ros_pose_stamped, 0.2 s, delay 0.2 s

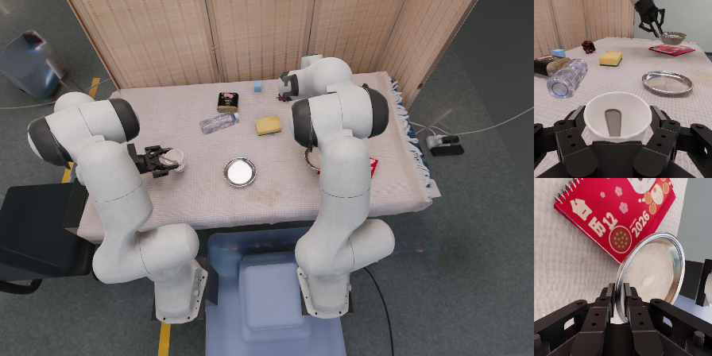R 495 -269 101, -55 -12 -83, -82 -15 56, 10. L 447 313 80, 37 -89 -27, -92 -38 0, 68. Camera -193 -47 1116, 46 -1 -89, -3 -100 0
right_pose: {position: {x: 0.4948, y: -0.2694, z: 0.1014}, orientation: {x: 0.738, y: -0.609, z: -0.181, w: 0.229}}
right_gripper: {position: 0.0103}
left_pose: {position: {x: 0.4471, y: 0.3135, z: 0.0804}, orientation: {x: 0.663, y: -0.444, z: 0.502, w: 0.334}}
left_gripper: {position: 0.0681}

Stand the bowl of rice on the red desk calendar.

right_pose: {position: {x: 0.4895, y: -0.3749, z: 0.0804}, orientation: {x: 0.829, y: -0.471, z: -0.149, w: 0.261}}
right_gripper: {position: 0.0000}
left_pose: {position: {x: 0.4472, y: 0.3134, z: 0.0803}, orientation: {x: 0.663, y: -0.444, z: 0.502, w: 0.334}}
left_gripper: {position: 0.0680}
